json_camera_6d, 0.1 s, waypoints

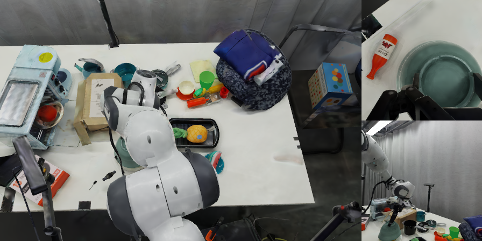R -213 93 1074, -29 73 62, -79 -55 28, 73. Camera 1136, 0 -45 -89
{"arm": {"position": [-0.213, 0.093, 1.074], "rotation": [-0.543, 0.409, -0.733, -0.789, -0.548, 0.279], "gripper": 0.073}}

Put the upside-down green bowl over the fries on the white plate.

{"arm": {"position": [-0.212, 0.093, 1.078], "rotation": [-0.546, 0.408, -0.732, -0.788, -0.548, 0.282], "gripper": 0.033}}
